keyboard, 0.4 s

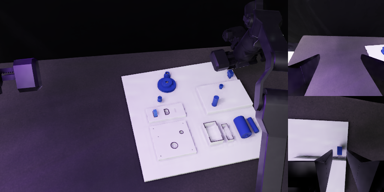R 282 675 667, -8 95 31, 97 0 26, 29. L -307 448 426, -10 62 78, 99 0 12, 86. Camera 735, -1 78 63, 100 1 0

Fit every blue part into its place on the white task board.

R> f15
